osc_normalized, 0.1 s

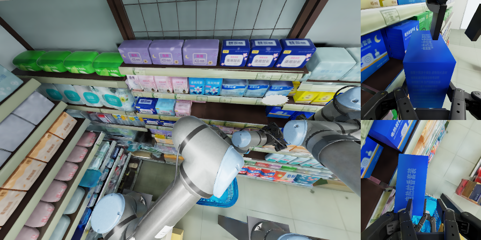R 449 -449 140, 15 -11 -98, -88 -46 -8, 45. L 473 -420 53, 34 -85 -41, -93 -37 0, 63. Camera 68 1 765, 53 18 -83, 19 -98 -10

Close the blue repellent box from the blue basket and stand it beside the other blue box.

[0.008, -0.013, 0.000, -0.021, -0.041, 0.036, -0.03, 0.015, -0.001, -0.001, 0.000, 0.000, 0.000, 0.47]
